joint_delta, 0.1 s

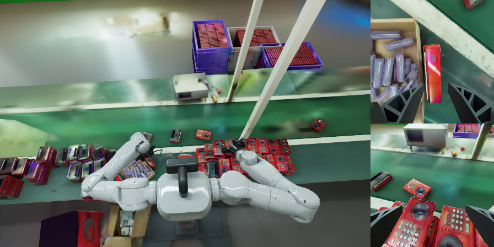R joints -7 21 -30 -133 73 7 -11, 353 -303 212, 77 24 -59, 27 -96 -4, 89. L joints 64 -33 -47 -115 -146 10 89, 325 238 115, 3 0 -100, 59 -81 1, 45. Camera -190 -9 1378, 52 -2 -85, -6 -100 -2

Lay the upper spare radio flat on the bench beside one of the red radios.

L429494571527472471496499
